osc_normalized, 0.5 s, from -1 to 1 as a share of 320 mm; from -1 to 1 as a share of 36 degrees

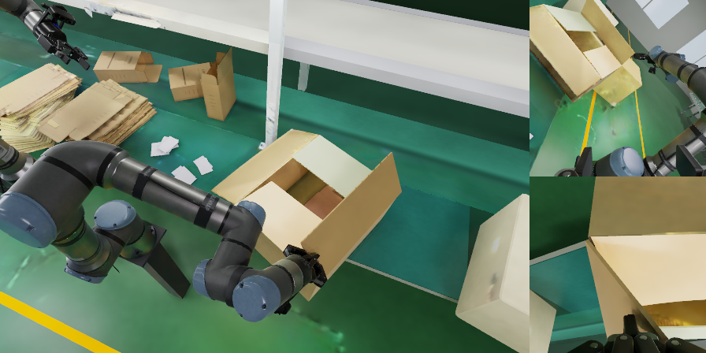R 69 -928 320, 65 -27 -71, 39 92 1, 0. L 329 -19 497, -33 -89 -32, -67 -1 74, 75. Camera -237 -911 1115, 52 22 -83, 38 -92 0

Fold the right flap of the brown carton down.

[0.024, 0.052, -0.059, 0.006, 0.042, -0.001, 1.00, 0.000, 0.000, 0.000, 0.000, 0.000, 0.000, -0.72]
